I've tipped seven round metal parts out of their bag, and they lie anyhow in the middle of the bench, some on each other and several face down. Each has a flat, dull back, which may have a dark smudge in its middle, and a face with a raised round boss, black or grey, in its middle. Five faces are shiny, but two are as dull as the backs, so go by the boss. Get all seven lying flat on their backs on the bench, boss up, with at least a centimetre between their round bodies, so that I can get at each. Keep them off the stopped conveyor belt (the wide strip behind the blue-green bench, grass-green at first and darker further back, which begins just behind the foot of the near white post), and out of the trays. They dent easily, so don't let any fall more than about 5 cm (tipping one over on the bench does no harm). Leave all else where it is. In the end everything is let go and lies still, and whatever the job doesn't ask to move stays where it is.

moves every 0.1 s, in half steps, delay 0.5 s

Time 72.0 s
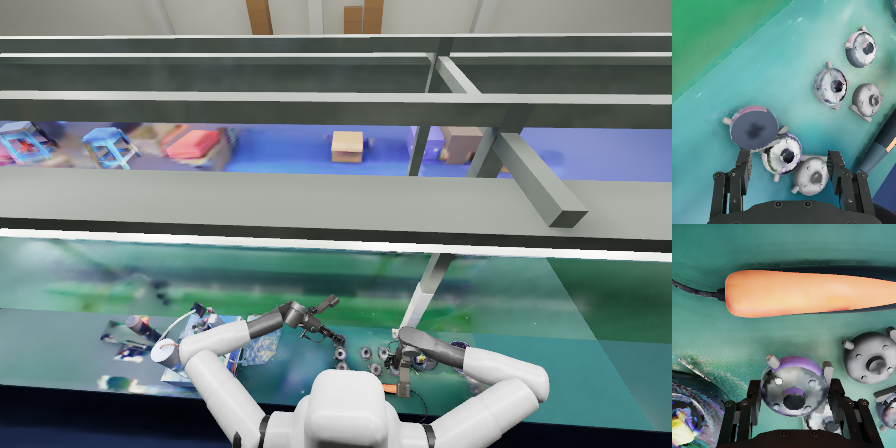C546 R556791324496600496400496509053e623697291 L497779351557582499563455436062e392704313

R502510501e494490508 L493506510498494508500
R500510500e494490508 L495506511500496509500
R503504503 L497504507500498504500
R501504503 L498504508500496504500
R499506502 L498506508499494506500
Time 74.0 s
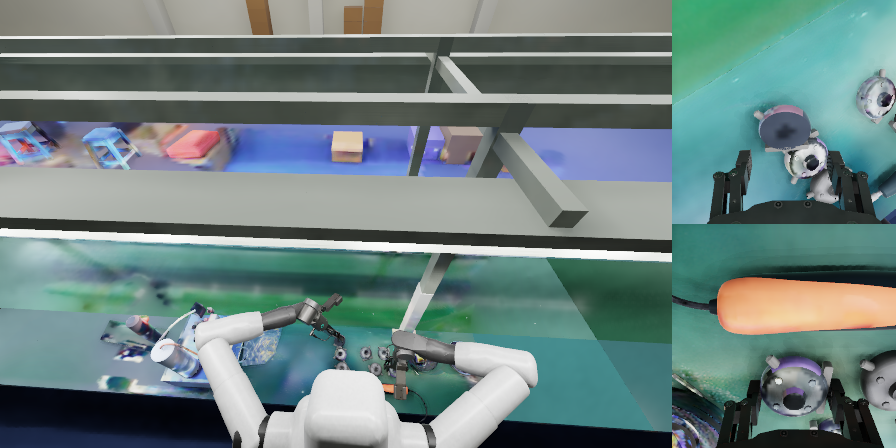C546 R557799324501600496400501508054e619695298 L495786354538593500580467449062e401700322

hold
L501506503
L504510502502498501500
L505514498
L504516495
L504516495
L506516496
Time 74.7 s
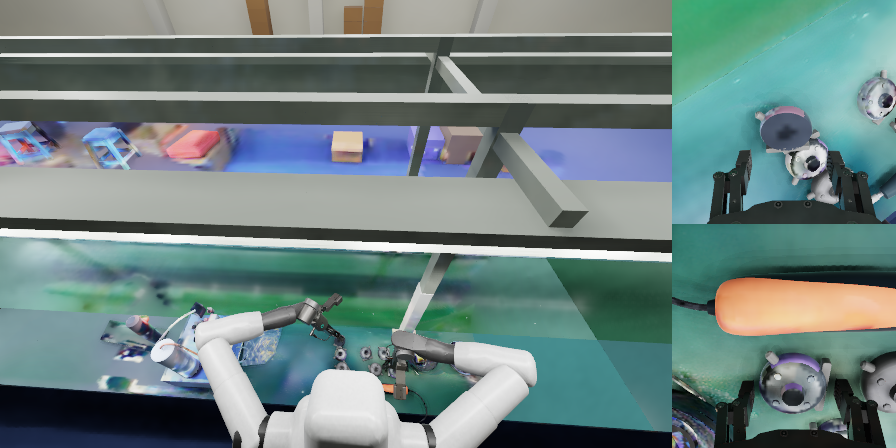C546 R557799324501600496400502508065e619695299 L495786354537593500580468449062e401700322

L506516496500500500500
L506516496503498499500e498522499
L506516496e498524499
L505514494
L506512496
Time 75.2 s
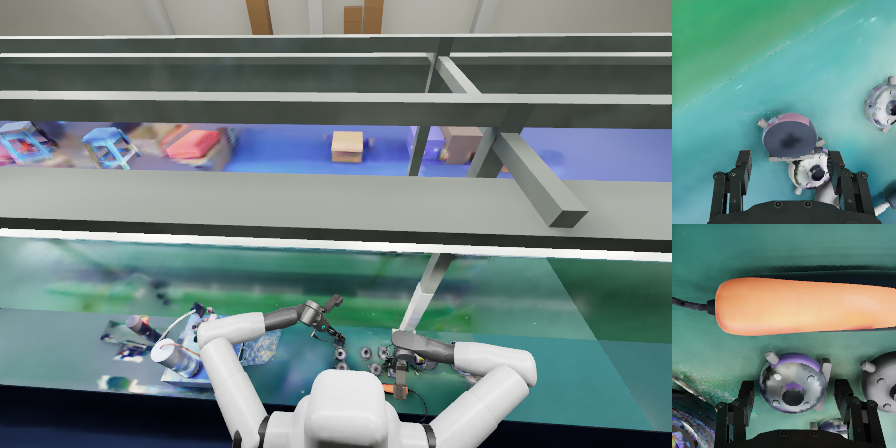C546 R557799324501600496400502508065e619695299 L496789355537593501581469450062e402702323

L508514497
L506514496
L503516497501500498500
L505516498e499522497
L504516495
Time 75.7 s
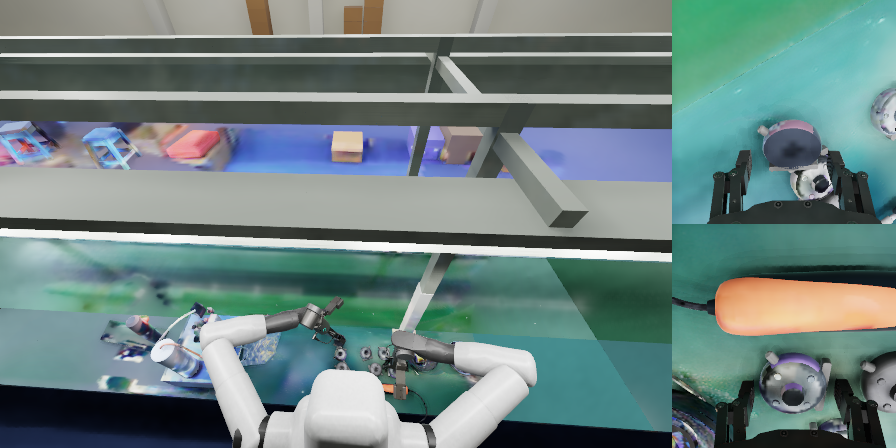C546 R557799324501600496400502508065e619695299 L497793355537593503581469450062e402705323

L503508497
hold
hold
hold
hold
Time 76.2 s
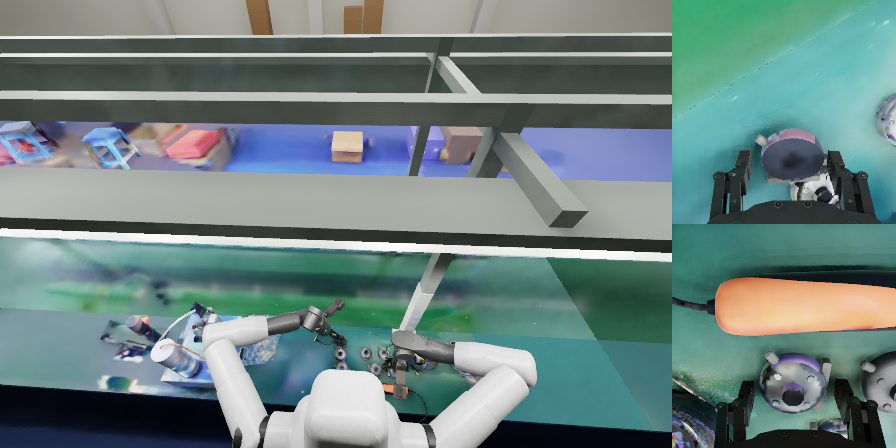C546 R557799324501600496400502508065e619695299 L498796355538593504581469450062e403708323

R500488500 L501500498502500501460
R500476500 L501500498502500501460
R501468503 L501500498500500500460
R501478503 L501500498500500500460
R497480503502500510500 L501500498500500500460
R493476501502500521500
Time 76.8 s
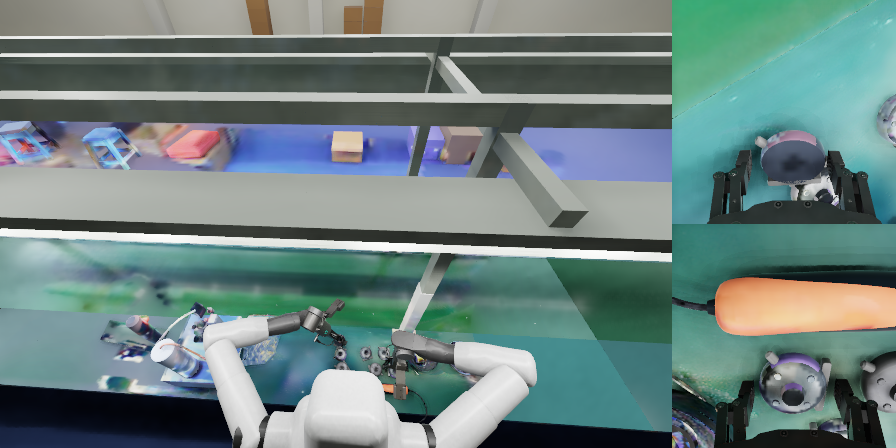C546 R557799324501600495400501509065e619695298 L498797355538593504581469450057e403709323

R489476504503500526500 Le497514497
R487478505503500526500 Le497516497
R489484504502502521500 L501488498
R493490506502502514500 L498476499501504498490
R494492504503500512500 L499468502503504497490
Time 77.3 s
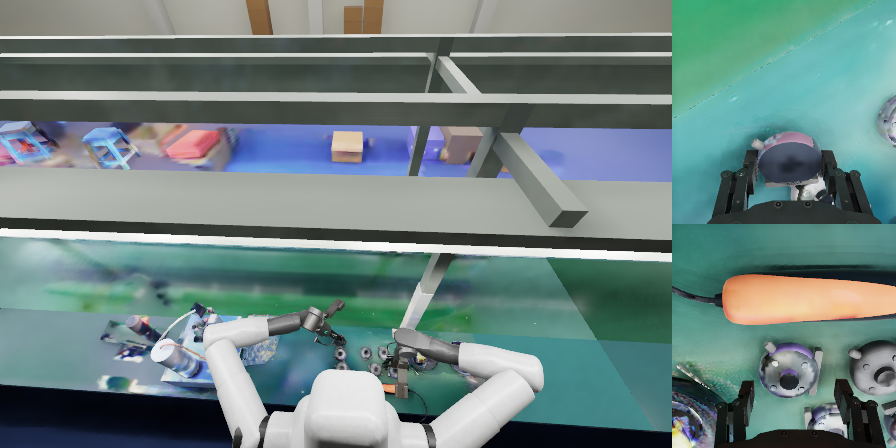C546 R556794323496600495400496508065e621694294 L498797354538593504581470450052e403709323

R494492504503500512500 L499468506503502497490
R492492503502500514500 L507472499504510491490
R492492503501500516500 L511474494508516484490
R492492503501502516500 L512476488508518482490
R497496501500502509500 L504486491504510491490
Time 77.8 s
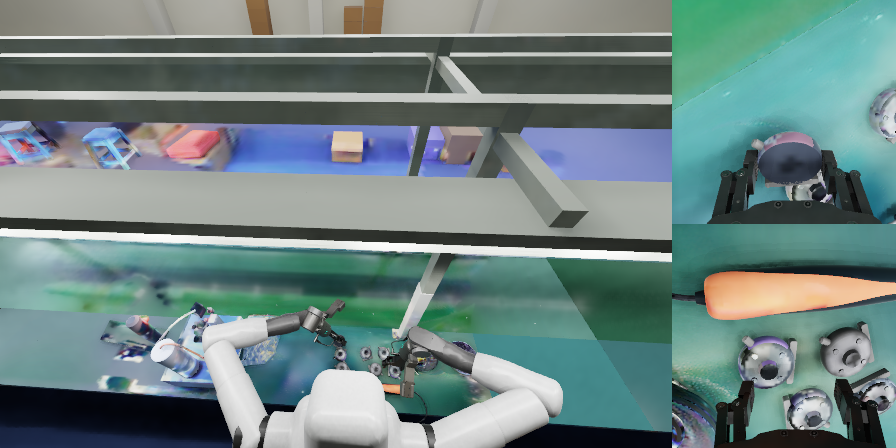C546 R553790324477597497403477508065e627696283 L499794353538592503580469449052e402710322

R495494502500500513500 L507490490507510490490
R488492503502500521500 L512486488509516485490
R495496502500502513500 L510490489505510489490
R493496501501500516500 L509492491508512488490e484520482
R488492503502500523500 L516488485513518482490e480522476
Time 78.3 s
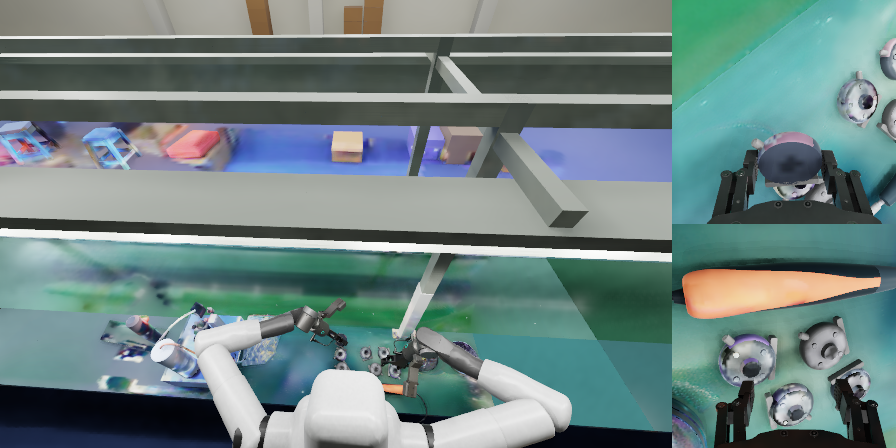C546 R550788325465594498407465508065e629698277 L501788352548588503570464439052e398709319

R488492501502502525500 L515490478512518479490
R488494501502502523500 L516490481515518478490
R488494501501502522500 L515492483515516478490
R488494503500500524500 L514494480515516478490
R488494503502500525500 L514494480516516479490
